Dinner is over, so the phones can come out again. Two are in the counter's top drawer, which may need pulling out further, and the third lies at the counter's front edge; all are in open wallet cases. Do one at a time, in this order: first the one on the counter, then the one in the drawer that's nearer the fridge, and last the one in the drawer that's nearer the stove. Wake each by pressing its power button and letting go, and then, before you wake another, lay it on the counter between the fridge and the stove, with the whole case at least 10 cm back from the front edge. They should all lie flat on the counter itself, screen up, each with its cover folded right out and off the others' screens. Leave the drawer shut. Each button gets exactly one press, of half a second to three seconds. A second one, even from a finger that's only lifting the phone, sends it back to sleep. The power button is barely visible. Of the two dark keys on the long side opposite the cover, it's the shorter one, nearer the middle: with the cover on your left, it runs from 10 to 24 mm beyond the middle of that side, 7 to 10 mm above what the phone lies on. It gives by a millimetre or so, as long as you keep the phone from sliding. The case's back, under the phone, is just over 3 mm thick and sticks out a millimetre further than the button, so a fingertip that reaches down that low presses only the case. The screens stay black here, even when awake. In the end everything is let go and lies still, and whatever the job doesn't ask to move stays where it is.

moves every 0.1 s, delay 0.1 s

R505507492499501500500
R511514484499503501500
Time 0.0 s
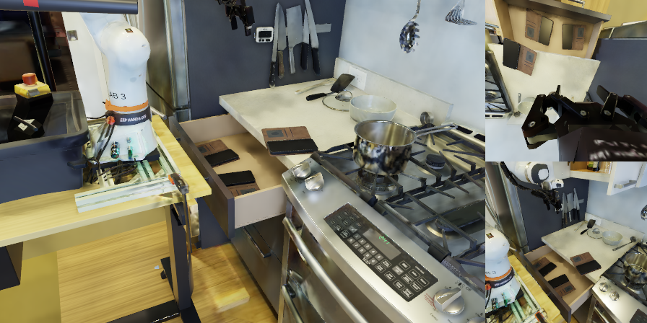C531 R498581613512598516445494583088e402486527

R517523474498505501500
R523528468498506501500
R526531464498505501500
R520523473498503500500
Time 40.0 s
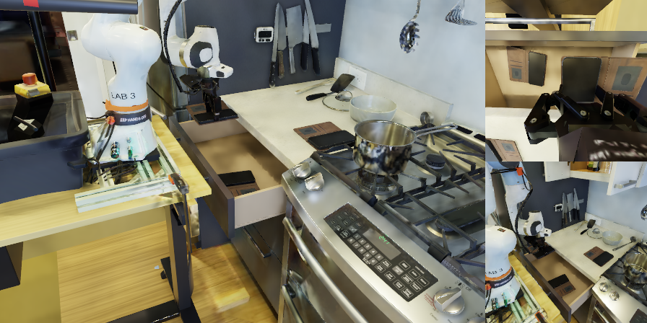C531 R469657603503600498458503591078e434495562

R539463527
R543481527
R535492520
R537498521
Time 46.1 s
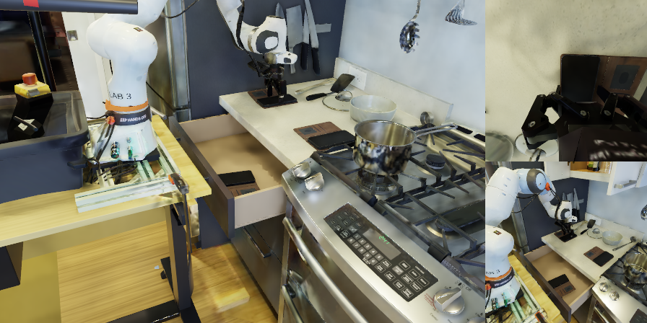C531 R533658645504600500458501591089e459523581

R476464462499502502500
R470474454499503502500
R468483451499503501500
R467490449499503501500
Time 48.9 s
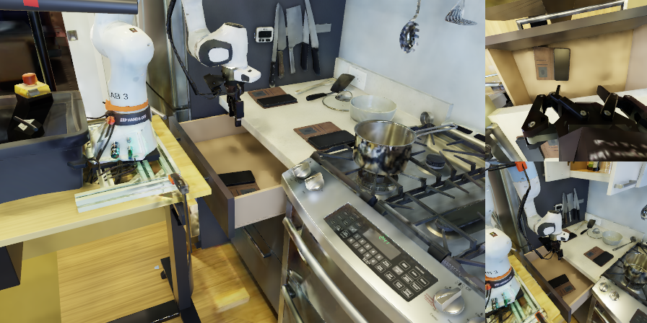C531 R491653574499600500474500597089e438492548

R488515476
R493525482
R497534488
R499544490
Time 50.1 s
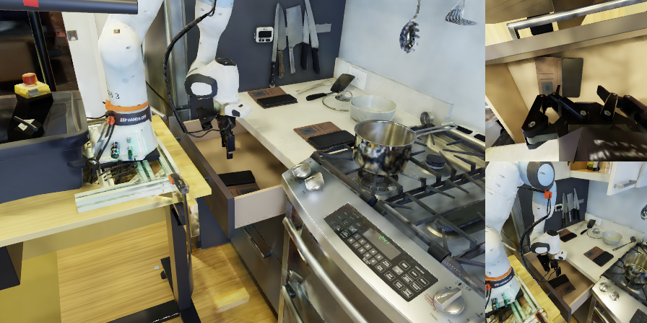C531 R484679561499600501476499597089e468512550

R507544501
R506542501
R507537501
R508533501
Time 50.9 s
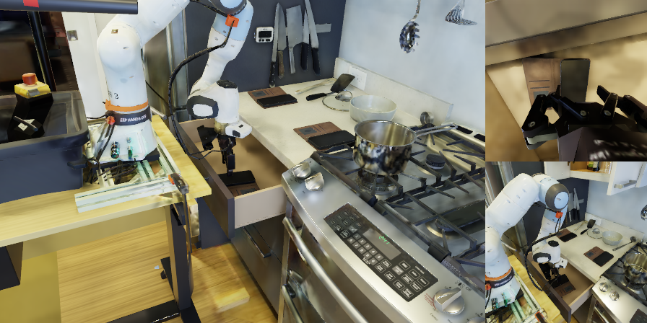C531 R484697561499600501476498597089e483531550

R507518498
R507517498
R506517497
R506515497
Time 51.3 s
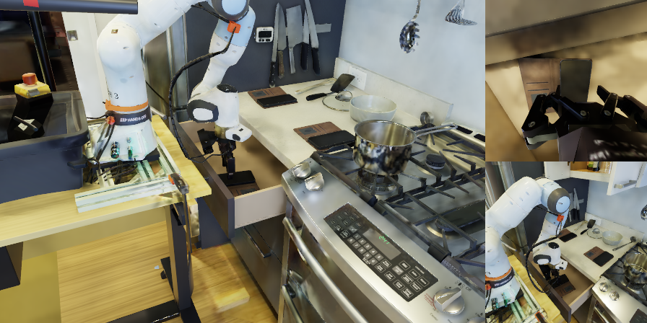C531 R484700561499600502476498597089e484535550

R506513497
R506510497
R506508498
R507506498
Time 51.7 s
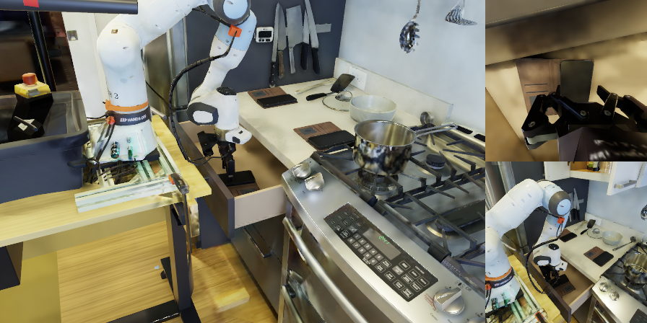C531 R484702561499600502476498597089e485537550

R507506498
R505505498
R503504498
R500502500
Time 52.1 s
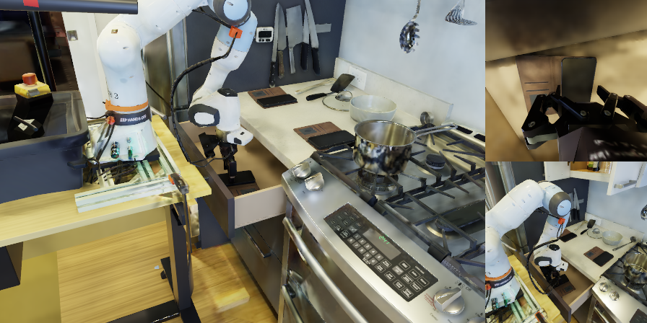C531 R485704561499600502476498597089e486538549

hold
hold
hold
hold
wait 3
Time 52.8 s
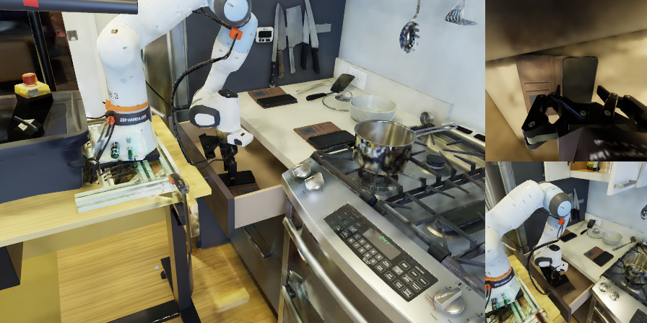C531 R485704560499600502476498597089e486539549

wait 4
R499502501
R499505500
R498508500
R498511500
R499510500
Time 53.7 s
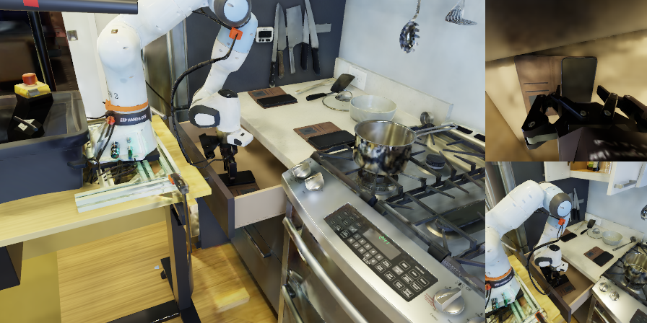C531 R485704561499600502476498597089e486539549

R500509500
R501507499
R502506499
R502505499
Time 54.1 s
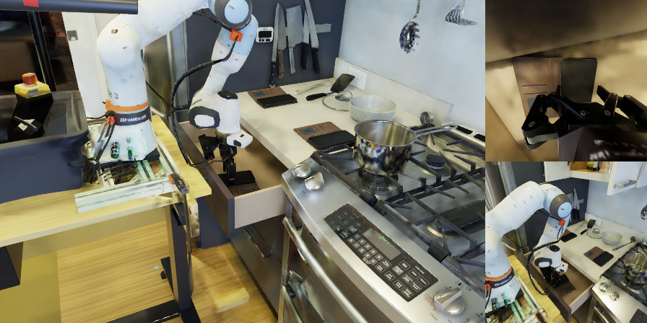C531 R485706561498600502476498597089e487540549

R502505499
R502505499
R501504498
R501503498
R501501498
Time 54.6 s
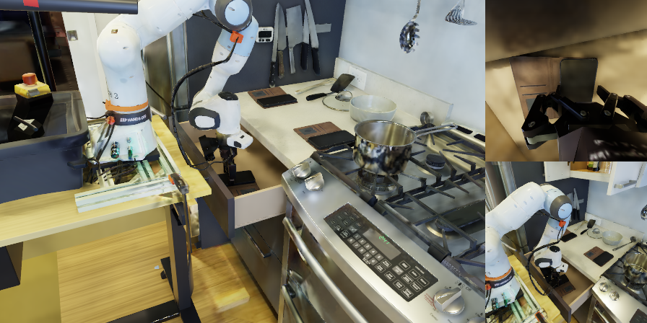C531 R485707561498600502476498597089e487541549

hold
hold
hold
hold
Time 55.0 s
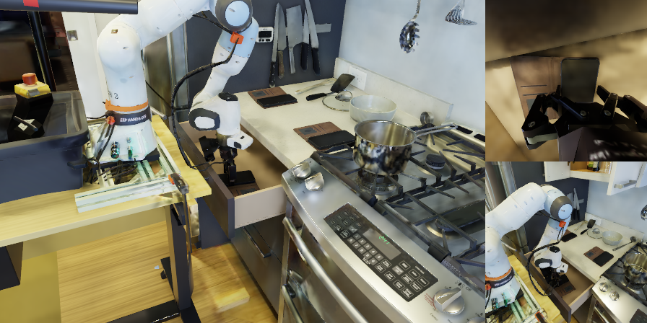C531 R485707561499600502476498597089e487542549

hold
hold
R500499500500500500473
R500499499500500500473
R499499499500500500477
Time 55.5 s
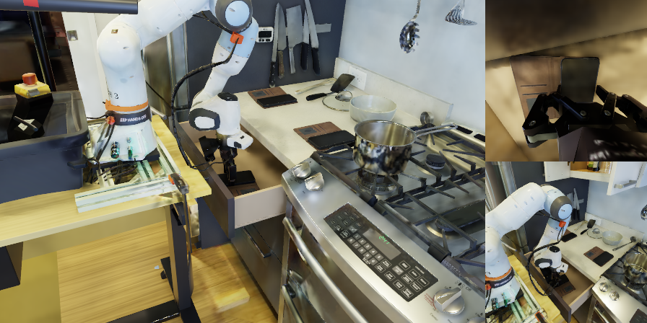C531 R485707561499600502476498597082e487542550

R499499500500500500485
R499499501500500500485
R499499501500500500485
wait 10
R499499500500500500514
R499499500500500500511
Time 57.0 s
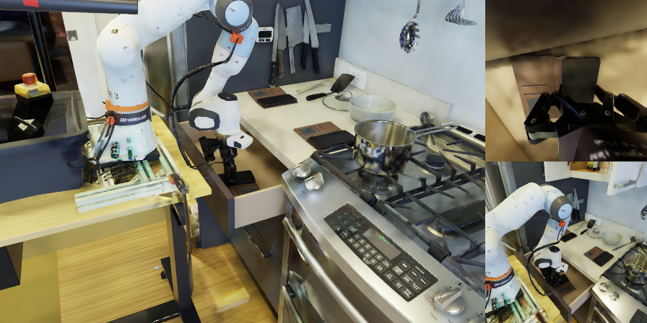C531 R485707560500600501476499597078e487542550

R499499500500500500511
hold
hold
hold
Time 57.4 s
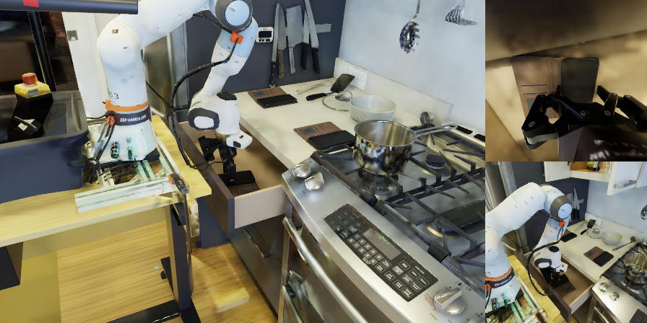C531 R485707561500600501475499597089e487542550

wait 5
R506499501
R509500502
R512500504
R513500504
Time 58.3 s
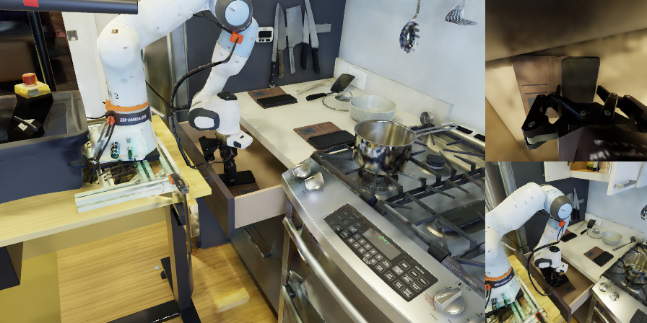C531 R486707561500600501476499597089e487542550

R513500504
R512501504
R512501503
R509501502
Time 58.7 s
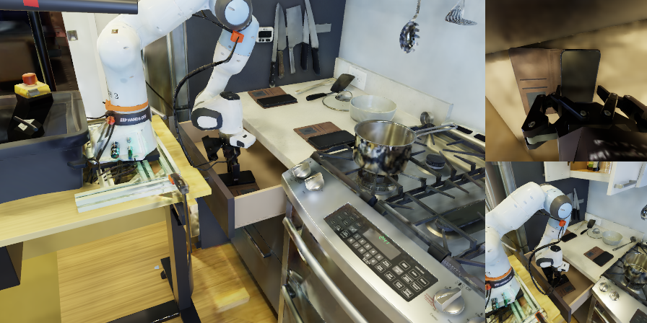C531 R489706562501600502477498597089e487541550

R506501501
R503501501
R502501501
hold
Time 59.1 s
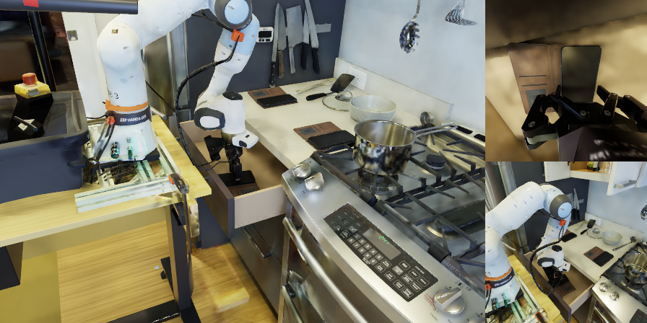C531 R491707562501600502477498597089e487541550

hold
hold
hold
hold
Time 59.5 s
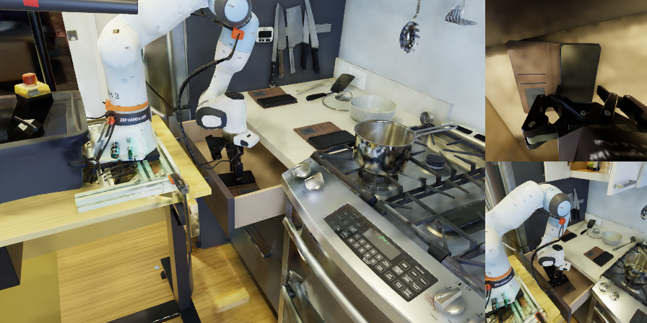C531 R491707563500600501476499597089e486540552

R499501498
hold
hold
hold
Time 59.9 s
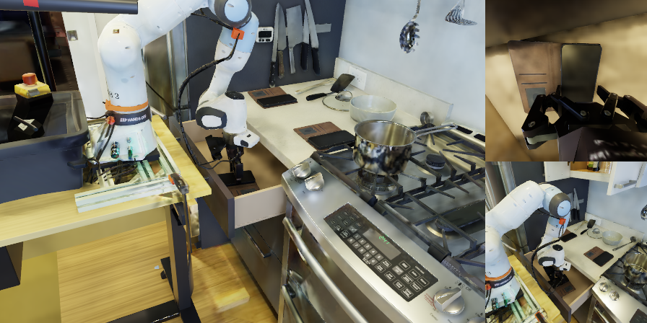C531 R491707562500600501476499597089e486540552

hold
R499501500501501500473
R499501500501501500474
R499501500501501500477
R499501501501500500485
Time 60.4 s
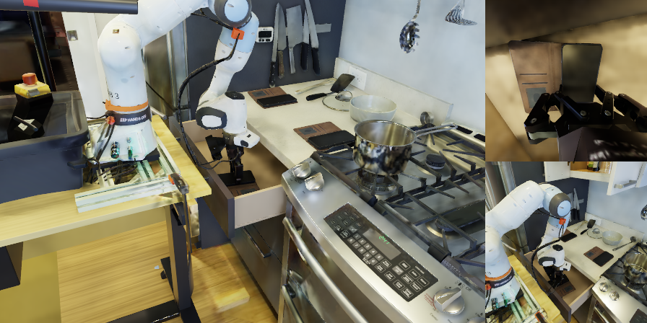C531 R491707562500600501476499597078e486540552

R499501501500500500485
R499501501500500500485
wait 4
R499488501500496500490
R500476502500493500490
R499454501500488500490
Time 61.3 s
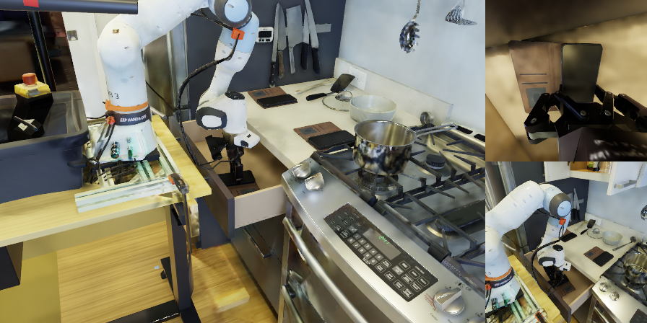C531 R491707562500600501475498597078e486539551

R499432500500484500490
R499414504500485500490
R499425503500489500490
R496420505499490499490
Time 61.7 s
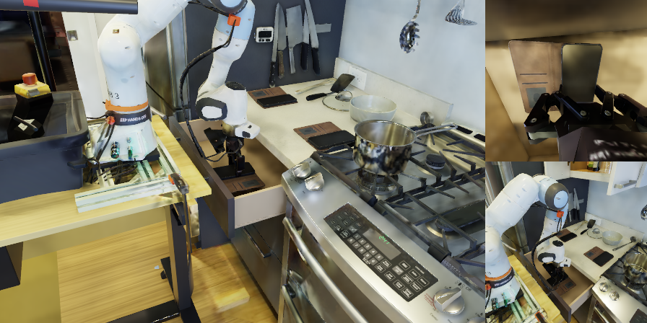C531 R491696563498600502464497593078e480529551

R493418507499493499490
R491413510499495499490
R493429508
R494424508
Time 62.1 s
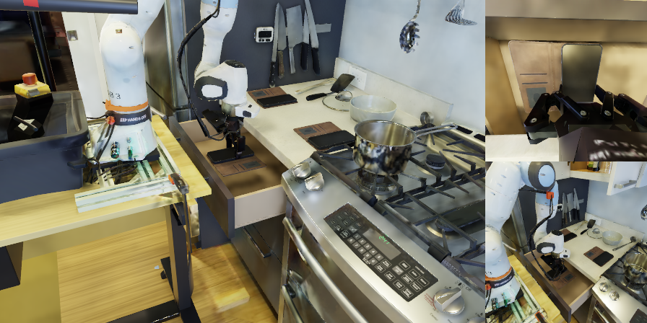C531 R489678566497600502457497590078e466510552

R494420508
R503416515
R503432516501502498490
R508431524503502498490
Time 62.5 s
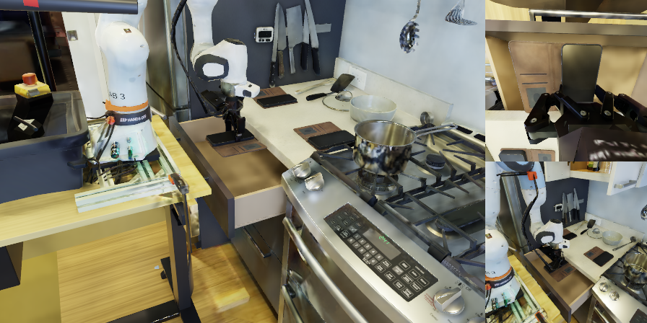C531 R490661568497600499456499590078e447497551

R516450526502502498490
R526463529
R536474533
R531482527
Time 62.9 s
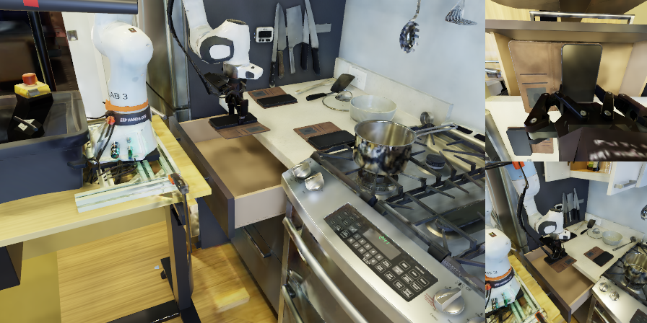C531 R493649574498600501457498590078e436490545

R535488528
R538493530
R544496534
R537497529
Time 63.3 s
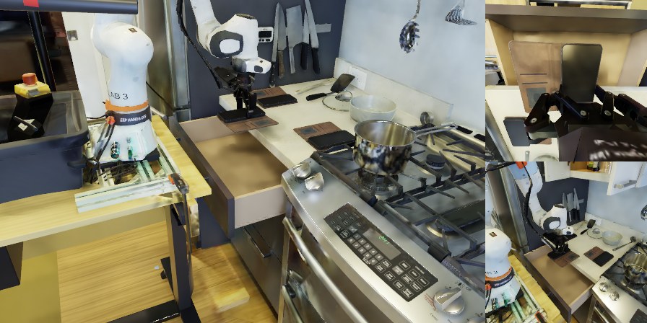C531 R501646581499600502457498590078e438492547

R539497532
R540497534
R544496538
R536495532
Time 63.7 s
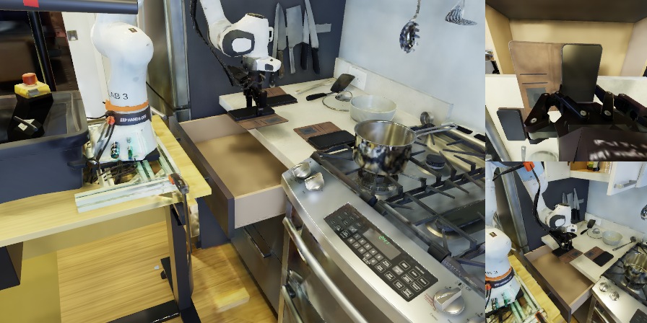C531 R510647588499600501457499590078e443495552

R537495533
R539495534
R543495538
R536494532
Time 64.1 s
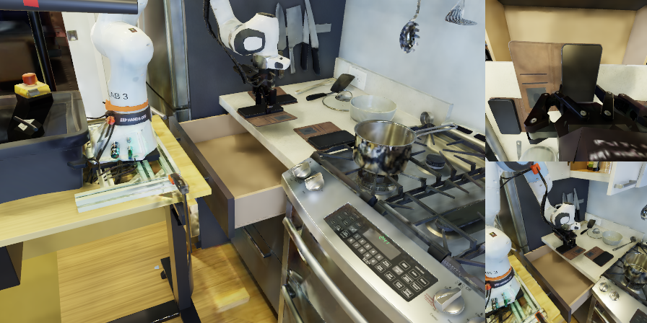C531 R519648595499600501457499590078e448499556

R538495533
R539495534
R544494538
R536493532
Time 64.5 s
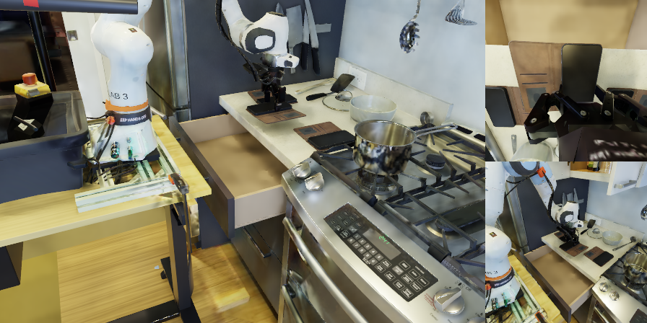C531 R528648602499600501456499590078e453504561

R538494533
R539494534
R544494538
R537493532
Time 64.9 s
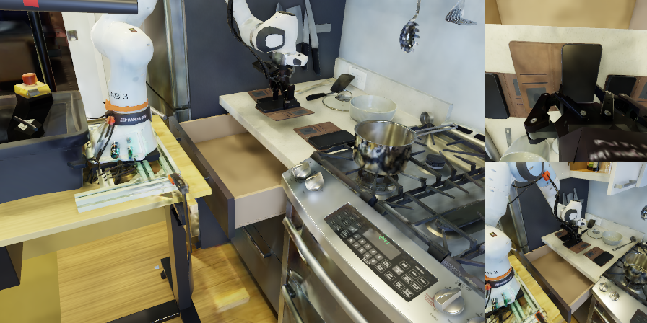C531 R537649609499600501456499590078e458509564

R538496532
R537499531
R531498527
R526504523
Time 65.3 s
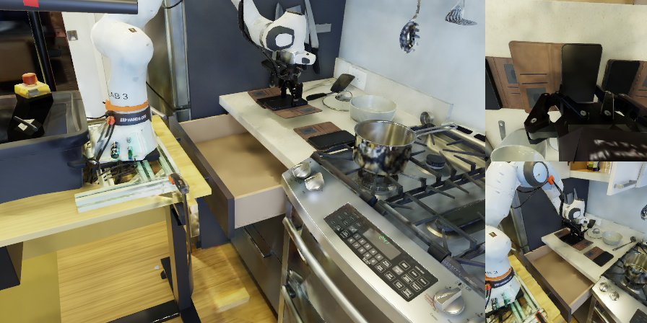C531 R545650616499600501456499590078e462515568

R521509519
R516508516
R512508513
R510505512
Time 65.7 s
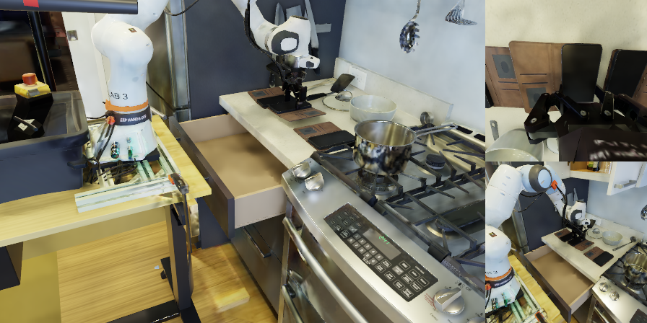C531 R549655619499600500456499590078e466521571

R509502511
R509499511
R509498511
R509498511502502499490
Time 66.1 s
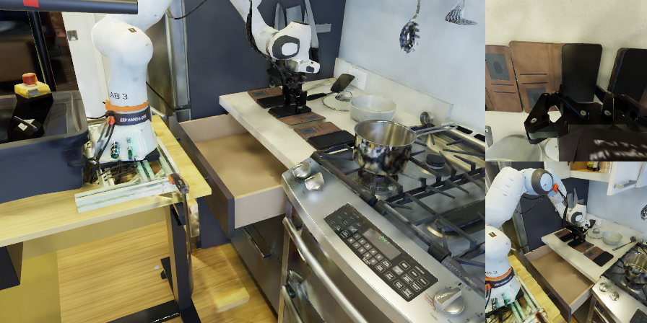C531 R549659619498600499456500590078e467524572

R509500511502502498490
R509502511502502498490
R510502511502502498490
R510502511502502498490
R510502511502502498490
R510502511502502498490
R510502511502502498490
R510502511502502498490
R510502511502502498490
R510502511502502498490
R505501506502502498490
R501500501502502498490
R501500501502502498514
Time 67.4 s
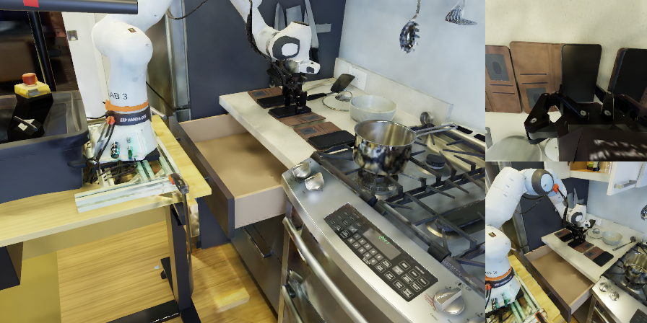C531 R549660619497600500456499590078e468524571

R501500501502502498511
R501500501502502498511
hold
R497499501
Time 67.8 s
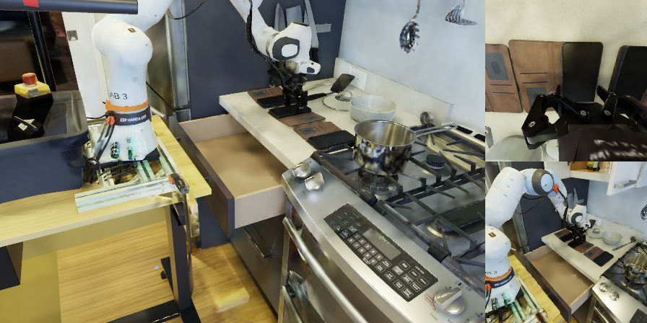C531 R550660619499600501457498590089e468524571

R497498501
R497497501
R498497500
R499497500
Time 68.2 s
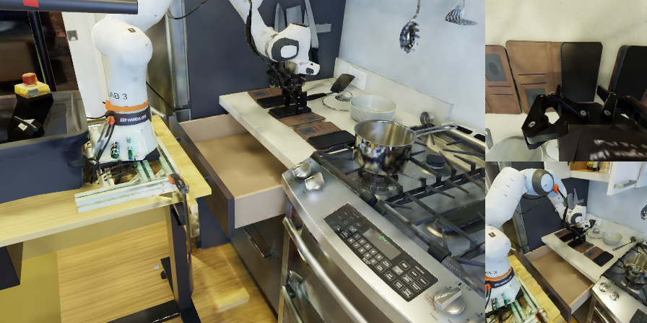C531 R550660619499600502458498591089e468524571

R499497499
R499497499
R498481499
R498465499
R490461487499499501494
R481463474498499503494
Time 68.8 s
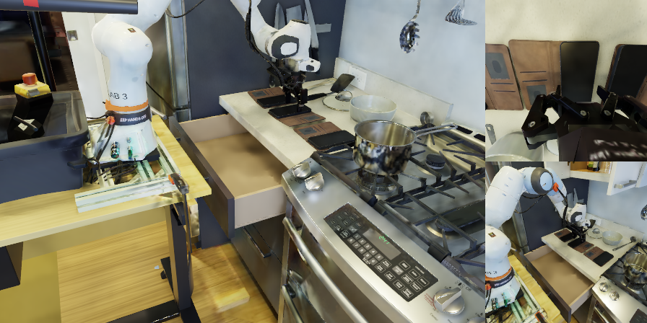C531 R551656620500600503458497591088e467522570

R476470464497499504495
R472482455496499505492
R470491451496498505492
R469496450496497505494
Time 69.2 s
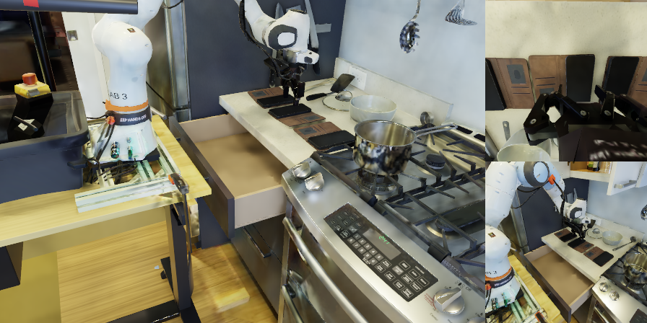C531 R545648612498600502460497592078e462513565

R475498461497497503500
R477498462497497503492
R477497461497497502492
R476497457497497502494
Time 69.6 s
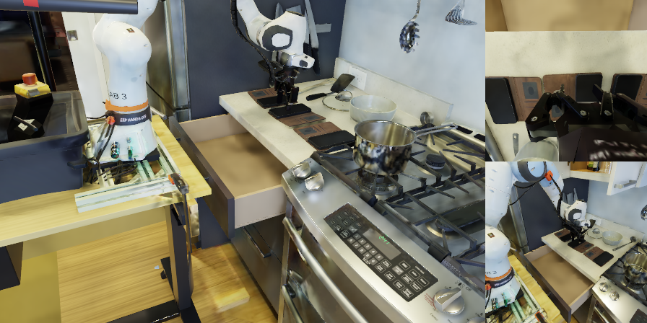C531 R537648601493600500460497592069e459508561

R482497464498497501500
R482496463498496501492
R481496462498496501492
R479497457498496502495
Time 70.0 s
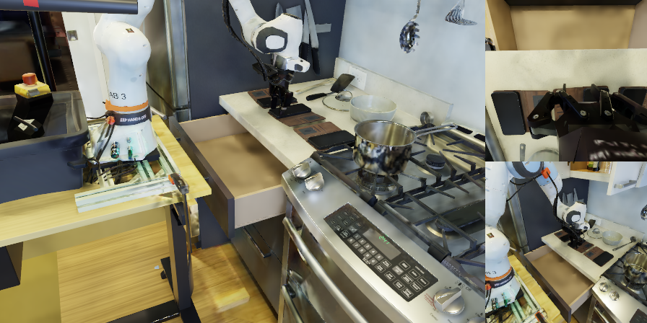C531 R530648591490599498461498592061e456504557

R484497465498497501500
R484496463498497501493
R483496462498497501493
R480496457497496501493
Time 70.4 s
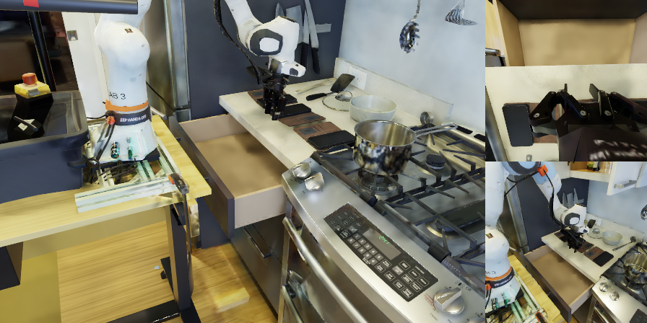C531 R524649581486599497461497592055e454501553

R485496464498496500500
R485495463498496501492
R484495462498496501492
R482495458497496501494
